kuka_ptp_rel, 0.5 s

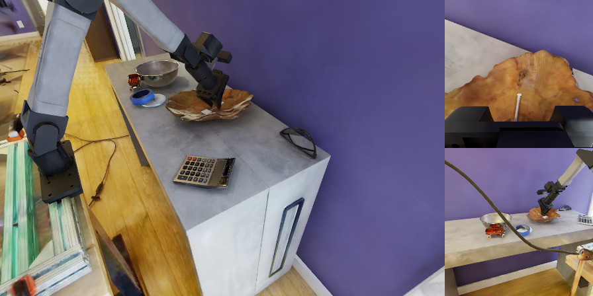R joints 9 125 76 -2 -8 -10, 484 90 35, 58 23 -78, 36 -93 0, 32. Camera 118 -530 433, 41 65 -64, 83 -56 -4

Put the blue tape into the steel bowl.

PTP_REL {A1 1.90, A2 -10.91, A3 -3.07, A4 -1.68, A5 -0.28, A6 -0.05}
